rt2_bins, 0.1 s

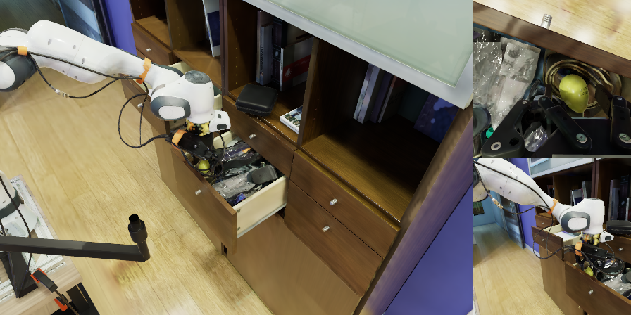R 576 -312 187, 1 1 -100, -29 96 0, 63. Camera 102 -1038 1056, 47 55 -69, 76 -64 0

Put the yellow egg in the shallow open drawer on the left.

0 128 128 128 128 128 128 72
